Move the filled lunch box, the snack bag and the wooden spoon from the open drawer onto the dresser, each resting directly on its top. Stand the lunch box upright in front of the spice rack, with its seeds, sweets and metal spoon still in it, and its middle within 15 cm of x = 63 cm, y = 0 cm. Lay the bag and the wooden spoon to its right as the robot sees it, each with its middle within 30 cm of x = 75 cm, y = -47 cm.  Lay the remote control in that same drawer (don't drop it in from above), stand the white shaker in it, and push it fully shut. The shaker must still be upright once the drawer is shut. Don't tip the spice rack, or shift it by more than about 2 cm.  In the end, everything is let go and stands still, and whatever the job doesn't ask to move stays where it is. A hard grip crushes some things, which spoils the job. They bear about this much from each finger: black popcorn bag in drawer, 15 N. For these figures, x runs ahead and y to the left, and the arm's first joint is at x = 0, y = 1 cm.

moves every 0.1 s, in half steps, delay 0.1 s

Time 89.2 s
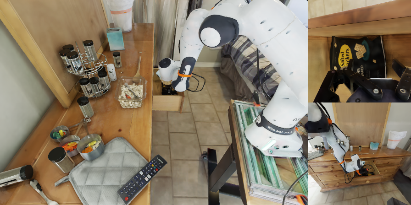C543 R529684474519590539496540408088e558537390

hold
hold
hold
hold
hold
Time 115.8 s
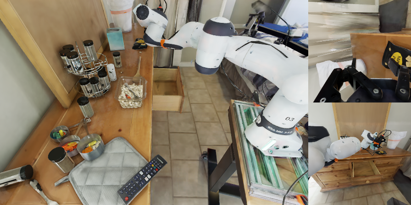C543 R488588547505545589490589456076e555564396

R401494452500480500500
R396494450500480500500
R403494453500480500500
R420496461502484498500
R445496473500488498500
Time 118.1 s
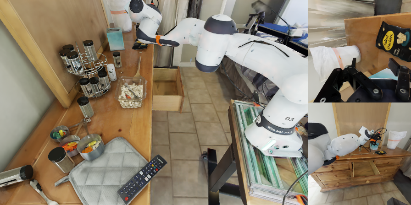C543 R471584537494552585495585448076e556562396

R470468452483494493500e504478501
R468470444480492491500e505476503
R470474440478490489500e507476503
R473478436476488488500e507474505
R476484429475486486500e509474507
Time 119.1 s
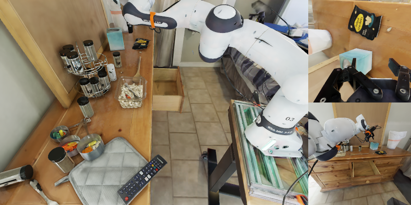C543 R459581509490581558517559421076e556553396

R515508394465480473500e527452518
R520512389461478474500e532448521
R528514386460478476500e537446524
R540512388458478477500e538444524
R559510395459480472500e540440524
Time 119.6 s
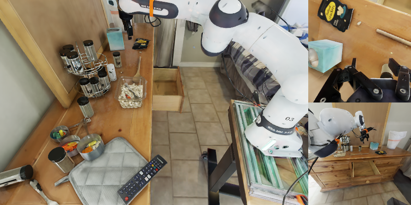C543 R459585486495595532538532413076e558547396

R574508396459480470500e539438518
R577502402459482472500e539438514
R577494402460482476500e538438510
R575484402462484480500e538436508
R571476405463484482500e540434508
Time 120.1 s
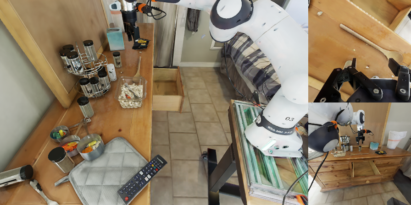C543 R470589463507600498553495415076e563540398

R574472409461486486500e539436504
R573466415462486488500e539438502
R568462422462488492500e538440500
R565458428464490494500e536442498
R558454436467490497500e534444494
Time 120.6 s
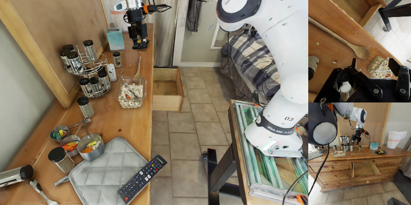C543 R481585444515594469560466428076e568533400

R553452442469492499500e533446492
R548452447474494500500e531448491
R543452454476496502500e529452491
R536456462480496503500e527454489
R532460470484496503500e525460490
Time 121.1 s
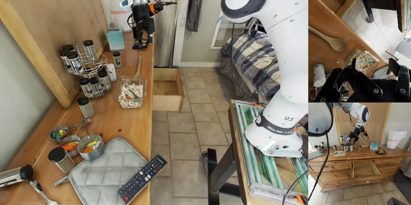C543 R489578432516584448565451441076e572527400

R527466477488498502500e521464490
R519472483492500501500e516470489
R512480490e514472489
R510486496e511476490
R506490501
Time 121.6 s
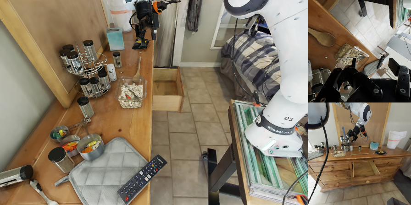C543 R492573427516578440567446448076e574524400

R505492503
R505494503506502499500
R503494506506502499500
R501494504
R498496502
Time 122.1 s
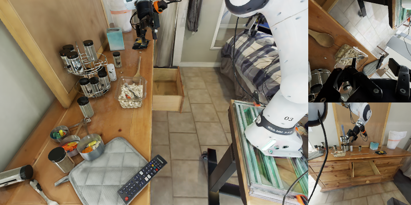C543 R493572427516578440566446448076e575523399

R496500501
R492504501
R492506501
R492506501
R494504501
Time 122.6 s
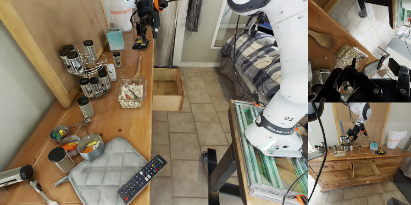C543 R493572427516579441566447447076e575521398

hold
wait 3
R493502495e500498498
R478506477504500501500e496492488
R453514447508500501500e491482473
R430522408512500498500e486468454
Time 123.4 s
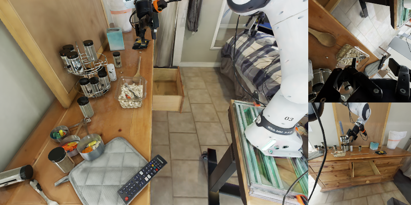C543 R491573427515580442567448446076e574521397

R412530365518500497500e485452432
R406536327522500496500e487438413
R409542296528502495500e497424397
R425546271530504497500e507416385
R445554256533504501500e522410377
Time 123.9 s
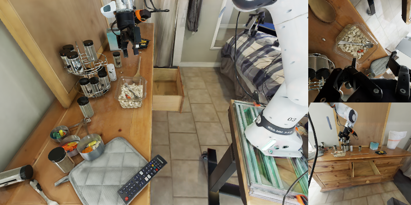C543 R471580400515586451568455442076e570515385

R472558245533504505500e539406372
R502562242534506509500e555406371
R532564245535508512500e572408374
R561562257531508515500e587412380
R586558273530508519500e599418388
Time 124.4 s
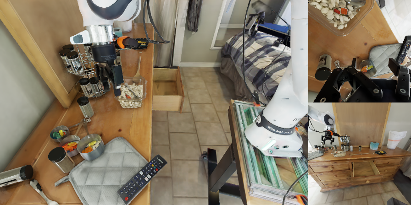C543 R461592349508594467570471435076e573503364

R606554296526506522500e607426401
R618546318522506523500e611436414
R624540345518506523500e612444431
R622530370514504524500e608454445
R616524395510504523500e601462459
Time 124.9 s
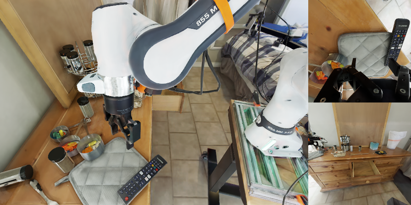C543 R475603310495598479571489430076e587493347

R604516418507504519500e588470471
R585508439505502515500e574478482
R560500460504502512500e555484489
R536494476503500508500e536490494
R520492485
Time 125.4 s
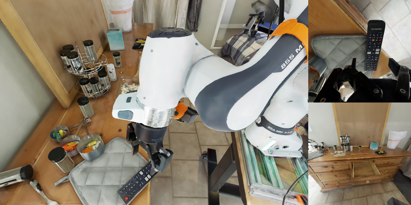C543 R490607297484597482571499429076e599488342

R510492486
R505492483
R505494481
R505494483
R504496487
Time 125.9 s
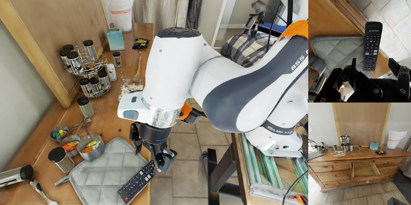C543 R492607297483597483570500429076e601487341

R503496493
hold
hold
hold
hold
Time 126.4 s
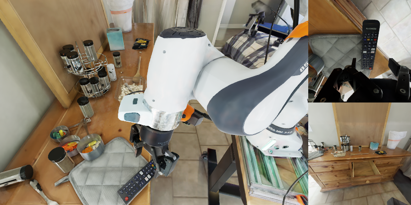C543 R492606295482597483571501429076e601487341

hold
R498518502
R498536500500502498500
R496556499
R491568495
R487570492
R484564490
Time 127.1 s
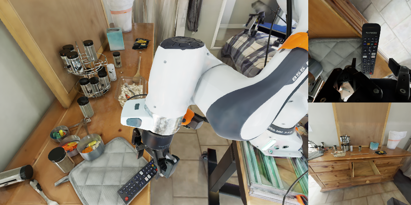C543 R493611296483597484570501429076e599488341

R484554490
R484546490
R484538490
R486528490
R486526490
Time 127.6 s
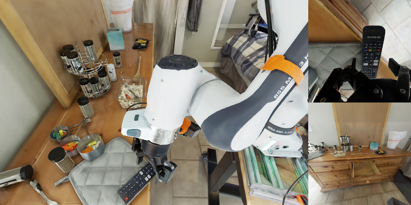C543 R493619295483597484570500429076e593490341

R484526490
R484528489
R484530489
R484524489498502500460
R486520490498502500460
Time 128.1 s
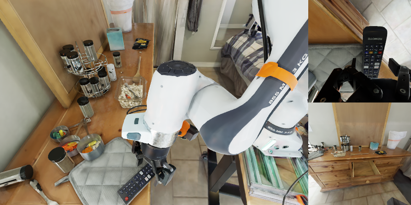C543 R492622295483597484570500429075e591491341

R486514490498500500460
R486512490498500500460
R486510490498500500460
R486510490498500500460
R486510490498500500460
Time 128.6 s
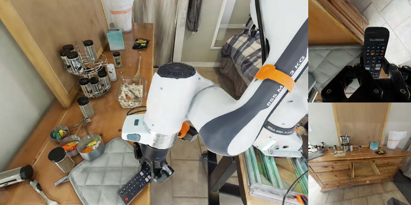C543 R492622295483597484570500428044e590491341

R488510492498500500460
R493510495
R496510499
R500508500
R502506502
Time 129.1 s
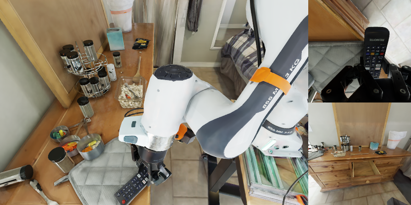C543 R490623294482597483570500428044e588492340

R502506502
R503504504
R503502504
R503502504
R503502504
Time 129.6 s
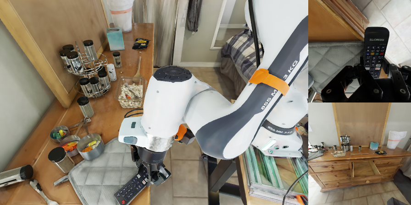C543 R490624294483597483570500428044e588492340

R503502504
R503502504
R502502502
R511480502
R516460501
R533420515500506500490
R549382528500510500490
R558378553502520500490
R562386577502526502490
R564406593502532502490
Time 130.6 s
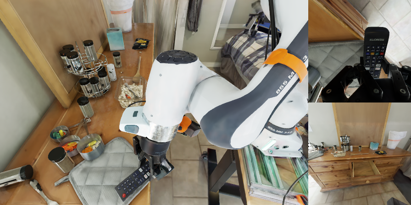C543 R493614296483597483566499425044e596489341

R560434604502538502490
R557452608502540502490
R551464601502540502490
R549468599502540502490
R545470600502540502490
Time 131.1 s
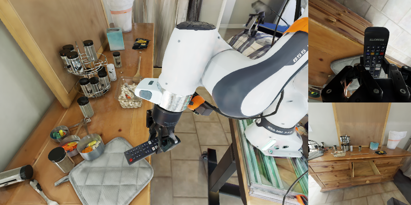C543 R499607313480597488548499412044e611485343

R542468594502538502490
R540468597503540504490
R541468601503540504490
R540468597505538503490
R541468599505538503490
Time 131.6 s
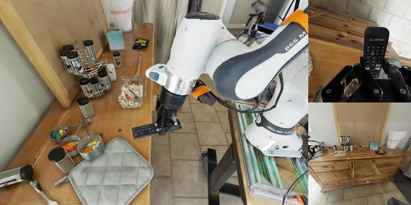C543 R503607329478597492525498403044e618485344

R541468601505540503490
R540470597507538503490
R541472601507538503490
R541472603506540501490
R541474599506538501490
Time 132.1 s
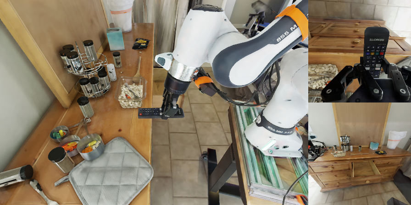C543 R507605346477597497502497400044e624485344

R539474601506538501490
R538476603506538501490
R537476599506538501490
R537478599506538501490
R535478602506540499490
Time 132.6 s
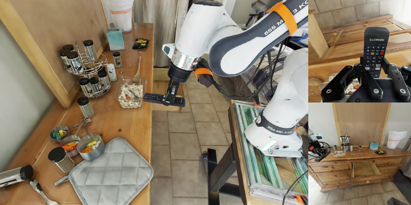C543 R511605363477597502478497402044e627485343

R535480598506538499490
R533480600506538499490
R529482601506538499490
R527484599506538499490
R523486602506538499490
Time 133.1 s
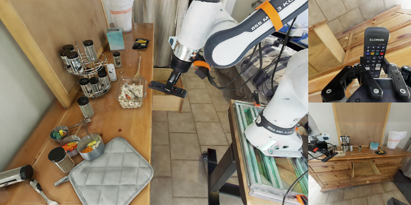C543 R515605381478597508456498410044e626485343

R517488603506540499490
R511490602506538499490
R507494604504538499490
R504496607504538499490
R502496607504538499490
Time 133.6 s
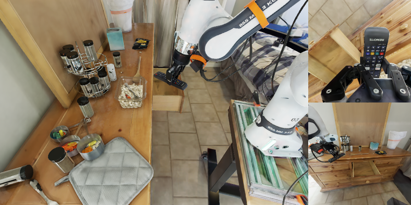C543 R519606398481597513436498423044e622485345

R498498610504538499490
R496498610504538499490
R496500610504538499490
R496500610506538501490
R496500610506538501490
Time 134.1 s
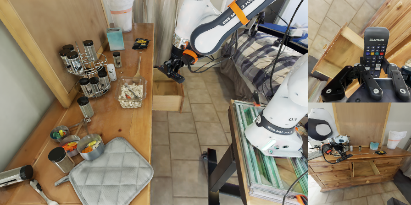C543 R520608416486597517420499440044e615485351

R496500610504538501490
R494500610504538501490
R494500612504538499490
R494500612504538499490
R496498612504538497490
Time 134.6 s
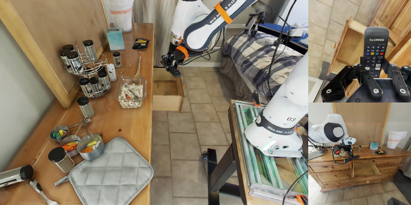C543 R521611434490597521408499461044e607487361

R498498612504538497490
R500496611504538497490
R500502609504538497490
R502508607502536498490
R501512605501536496490
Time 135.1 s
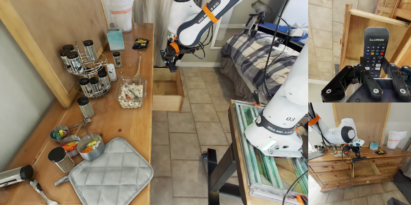C543 R522615453494597523401498483044e600491371

R499506581501528496490
R496516576503524495490
R496528572504522497490
R498540575504522497490
R498532563504516497490
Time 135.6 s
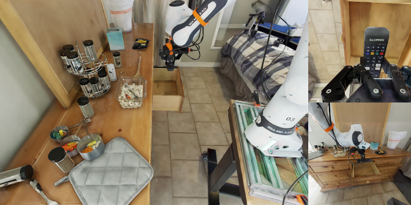C543 R523622466499597523400499500044e593497381

R495542558504512499490
R490550550504508499490
R490562548504506501490
R489548540504506501490
R488552537504504501490
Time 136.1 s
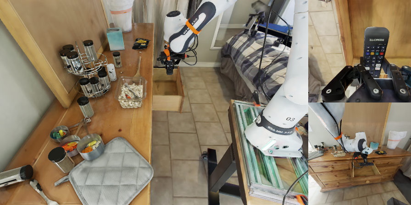C543 R524635474502598522400501506044e587504389

R488556535507502503490
R488564535507502503490
R489550530507502503490
R486554527
R484558525
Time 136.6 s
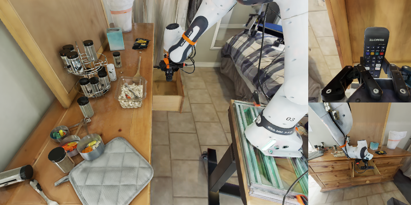C543 R524650477502598522400501507044e582513395

R484566525
R484552523
R483556521
R483560521
R483568519
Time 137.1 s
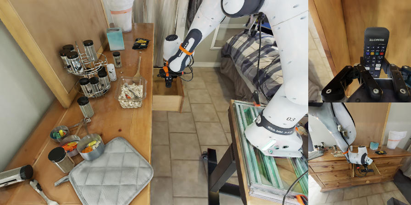C543 R524664479502597522400501507044e576522400

R483552517
R483556517
R483552517
R483550517
R483542517
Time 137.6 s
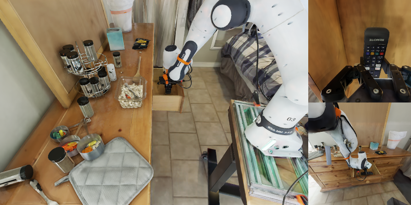C543 R525679479503597523400501507044e572532403

R480534515
R480522515
R480514515
R480506515
R482498515
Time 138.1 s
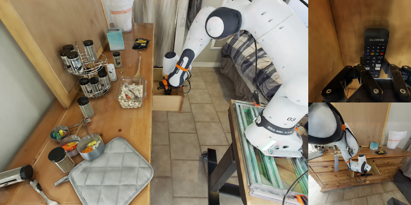C543 R525688479503597523400502506044e569540405

R482496513
R484496511
R484500511
R485506509
R485506509
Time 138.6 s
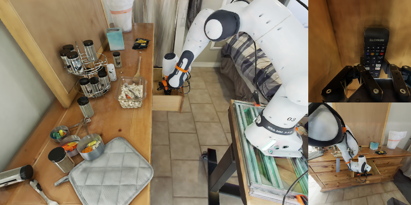C543 R524689480503597524400501506044e569542406

R485506507
R485506507
R487506506
R487506506
R487506504
R487506504
R487506504
R490500504
R494496503
R494496503501504504518
R494496501501504504518
R494496501500504502518
R492494501501504504512
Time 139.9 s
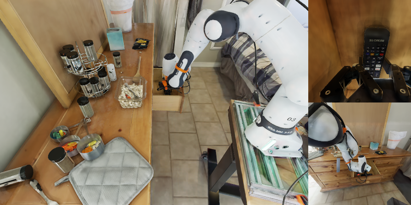C543 R524690480503597524400502506054e569542406

R490488504
R487484506
R491484506
R492486503
R496490501
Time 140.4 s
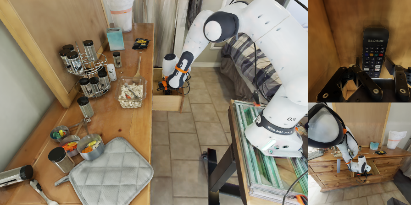C543 R523690481502597525400500507061e569543406

R500492498
R501494496
R501494494
R503496493
R503476493
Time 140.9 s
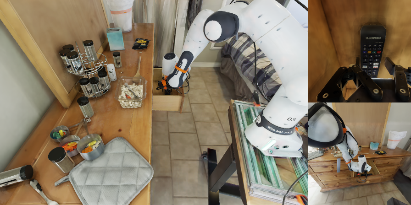C543 R523689481501597525400499508061e569542405

R505458491
R505416491
R506382489
R510354486495498497500
R511338480495496495500
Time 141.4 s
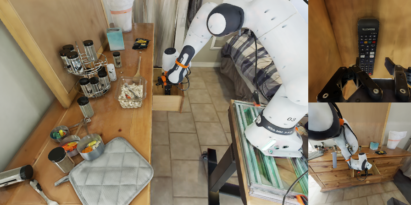C543 R522679483500596526400498509061e571535403

R510334474495496495500
R511334468495496495500
R508338462495496495500
R505342459493496497500
R501344455495494497500
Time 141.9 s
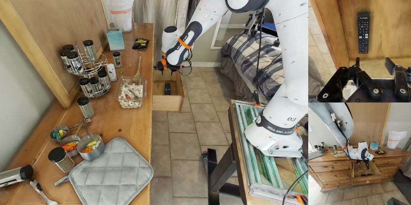C543 R521648482501597526400498509061e578515395

R497346456495494497500
R486350454495484497500
R476354451498474498500
R466378453498460500500
R462400454498452500500
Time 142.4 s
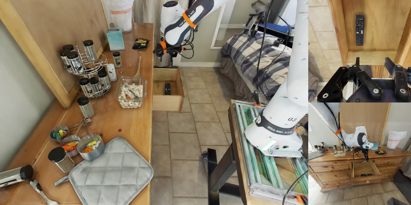C543 R516620476499597526400498502061e587501384

R461430458500446500500
R459452462500444500500
R458468468500444500500
R457476475500444500500
R456482481502444502500
